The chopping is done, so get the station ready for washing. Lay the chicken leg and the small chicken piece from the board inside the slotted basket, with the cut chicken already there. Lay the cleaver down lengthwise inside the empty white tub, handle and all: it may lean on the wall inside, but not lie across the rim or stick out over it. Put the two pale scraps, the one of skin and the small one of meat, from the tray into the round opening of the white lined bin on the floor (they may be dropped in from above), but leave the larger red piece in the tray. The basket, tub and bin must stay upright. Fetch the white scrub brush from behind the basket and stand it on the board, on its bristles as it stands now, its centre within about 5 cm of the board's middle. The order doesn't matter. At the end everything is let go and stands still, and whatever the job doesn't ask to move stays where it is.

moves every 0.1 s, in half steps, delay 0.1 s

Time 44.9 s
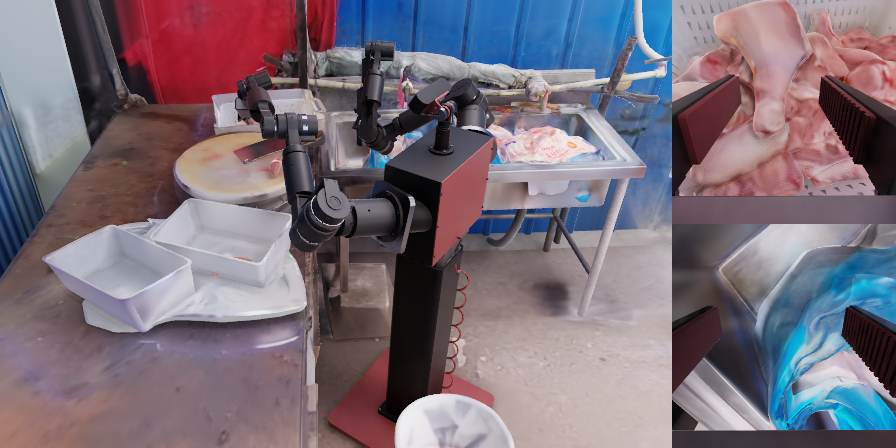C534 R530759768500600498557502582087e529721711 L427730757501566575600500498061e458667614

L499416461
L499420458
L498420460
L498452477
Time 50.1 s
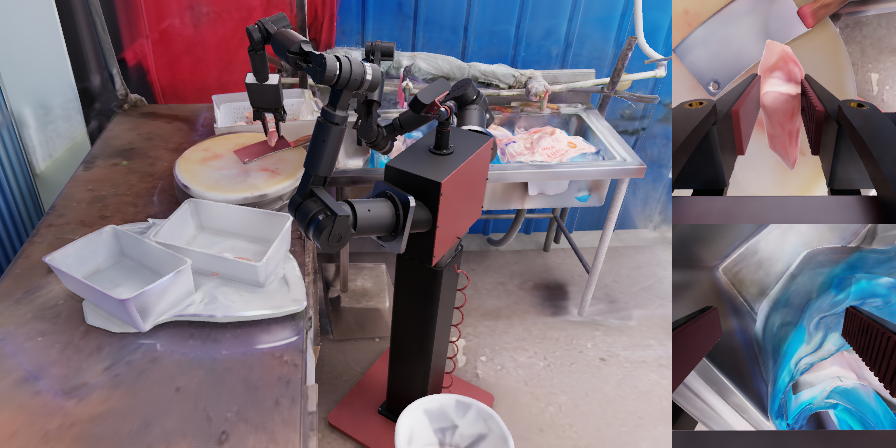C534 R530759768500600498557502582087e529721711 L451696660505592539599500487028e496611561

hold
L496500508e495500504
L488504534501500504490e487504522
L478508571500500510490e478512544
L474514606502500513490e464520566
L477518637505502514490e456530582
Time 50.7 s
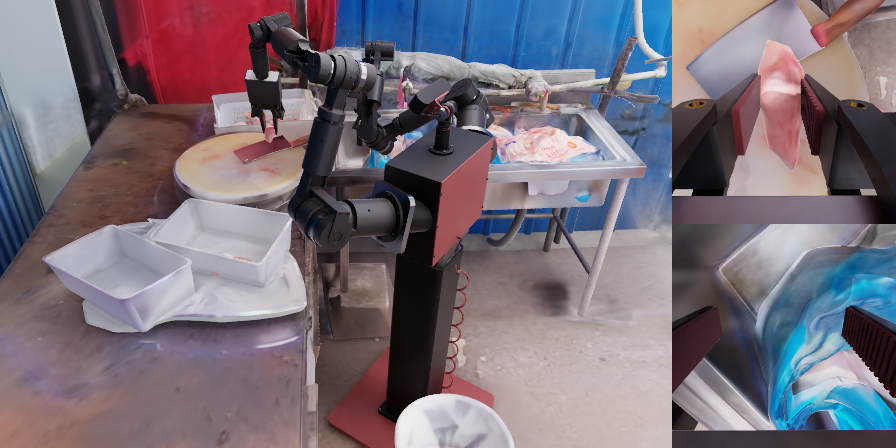C534 R530759768500600498557502582087e529721711 L448697670500592540599505488028e492613567

L486524662511502512490e449542592
L499526680516502508490e445554598
L512528688520502503490e442566600
L522526685523500498490e441576596
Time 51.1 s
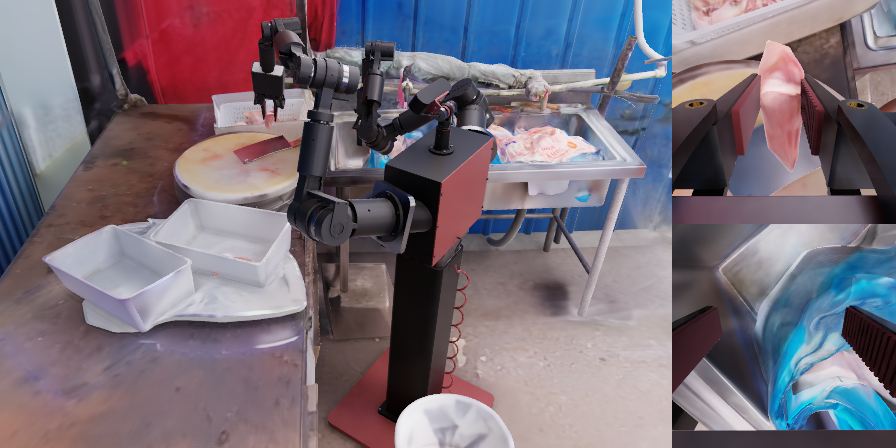C534 R530759768500600498557502582087e529721711 L446700704494587548599513489028e482622585

L527522674526498491490e444580586
L526518657525496487490e448584578
L521514633524494485490e456580565
L514508607521494485490e464568549
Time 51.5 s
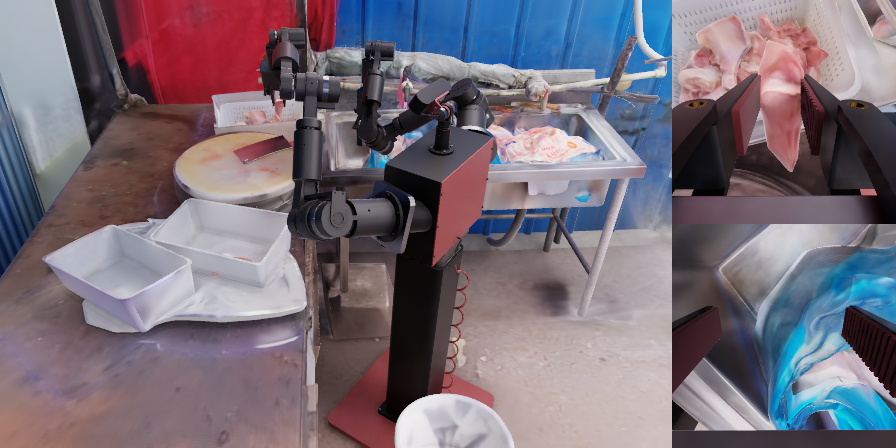C534 R530759768500600498557502582087e529721711 L451703738498577563600508494028e472637601

L509504576518494487490e475552533
L502504543511496492490e486530518
L501504514e493514508
hold
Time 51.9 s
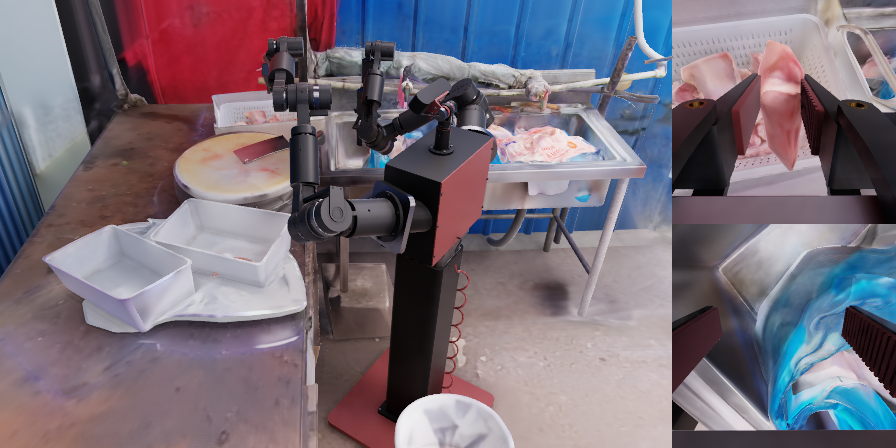C534 R530759768500600498557502582087e529721711 L452704751501571571600500498028e467646608

hold
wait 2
L494532519e495524514
L486604555506498501490e481566534
L490664574513500500490e469596543
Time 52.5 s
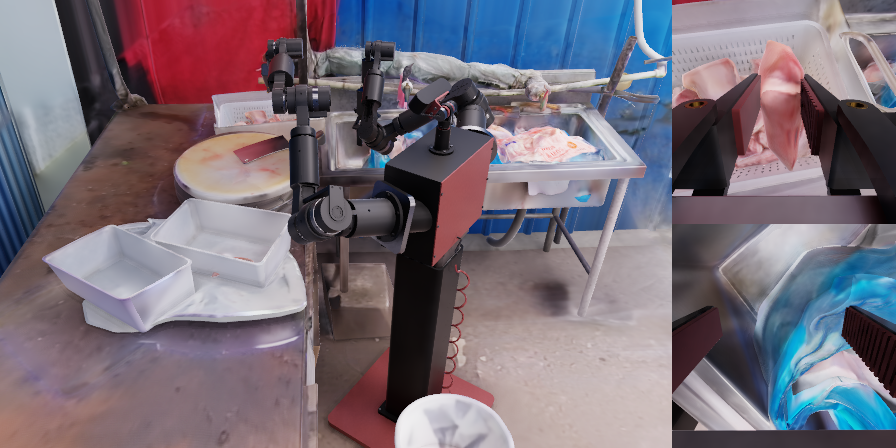C534 R530759768500600498557502582087e529721711 L451707755501569573600501499028e466650610

L503650555509502498490e474582532
L505574521e489544516
L501518504
hold
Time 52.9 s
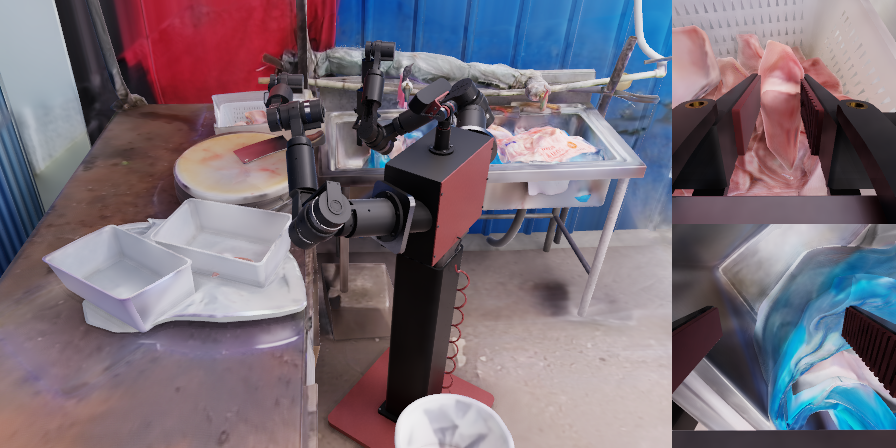C534 R530759768500600498557502582087e529721711 L451730764501565576600500498028e462663615

hold
hold
L502500499501500502523
L500500500501502502523
L501462474498502501521
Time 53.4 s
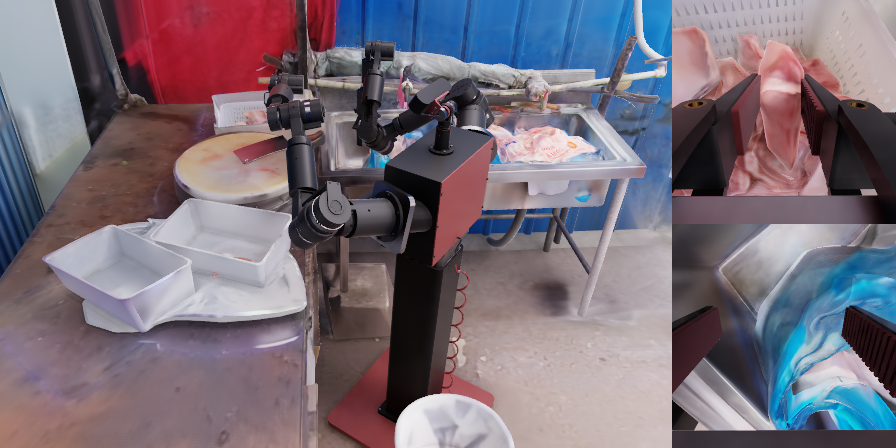C534 R530759768500600498557502582087e529721711 L451730764501565576600501498036e462661614

L499422451500500500506
L499394441
L498392440
L498432464
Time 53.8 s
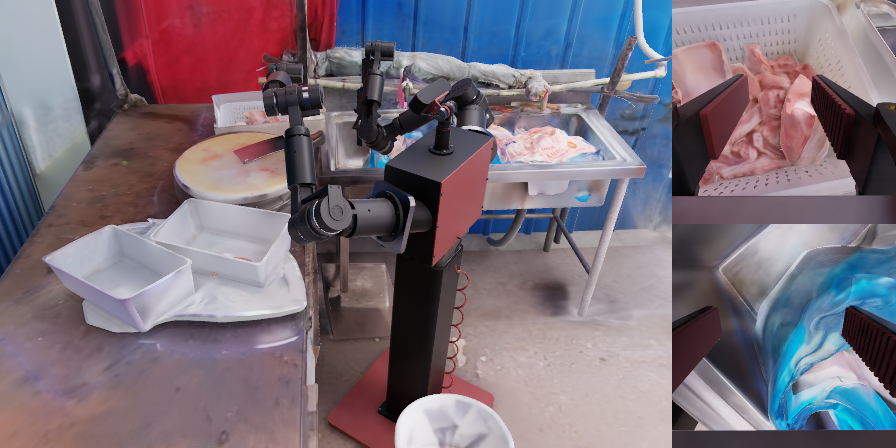C534 R530759768500600498557502582087e529721711 L451716755501566575600501497049e461648607

L499474488
hold
hold
hold
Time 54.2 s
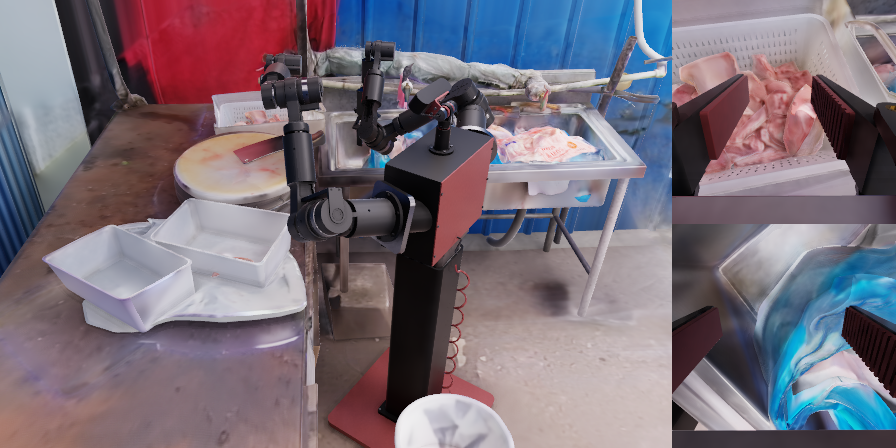C534 R530759768500600498557502582087e529721711 L450709752501565576600501498049e461642603

hold
hold
hold
hold
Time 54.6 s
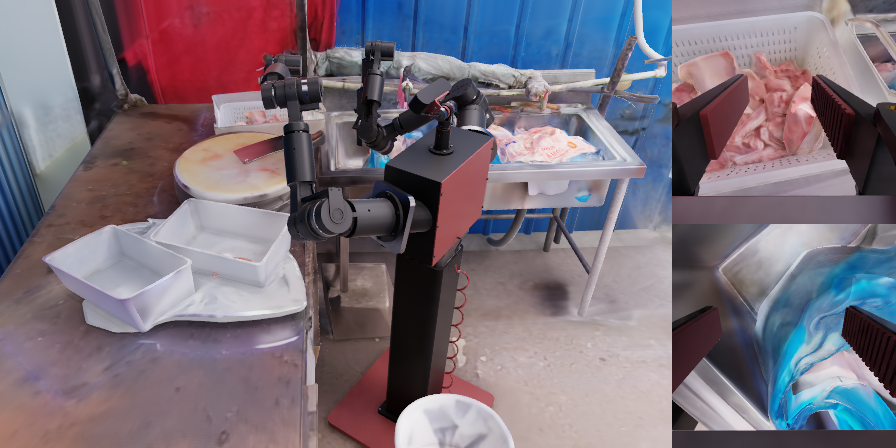C534 R530759768500600498557502582087e529721711 L450710751501565576600501498049e461641602

hold
L499500498e503500500
L496500488496504505500e502496496
L491496474493508510500e500488490
L486494461490512513500e498482484
L484490447487516517500e499476478
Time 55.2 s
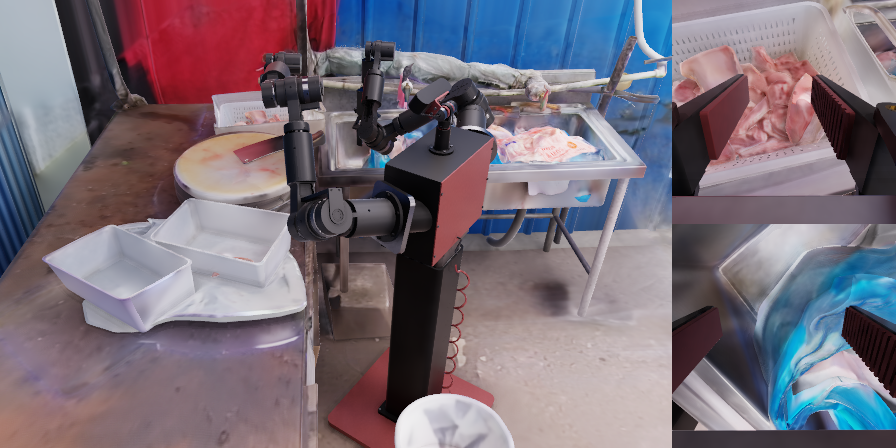C534 R530759768500600498557502582087e529721711 L450710748501568573600506493049e462640601

L485488436486518518500e500472473
L485484426483522517500e500468470
L489482418481526519500e501468467
L495480409481530519500e500466463
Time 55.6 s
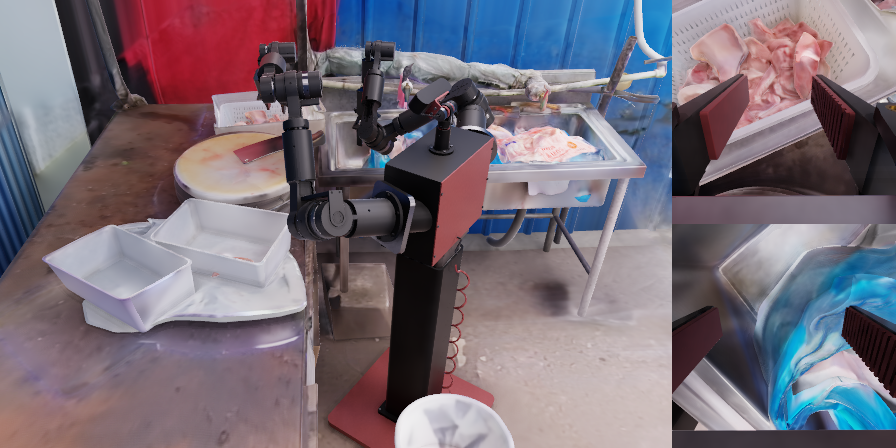C534 R530759768500600498557502582087e529721711 L447708732502577563594520473049e461633595

L502474404482534516500e499464458
L508474400482536513500e501466457
L512472399484538512500e502466456
L518470397487540510500e501468454
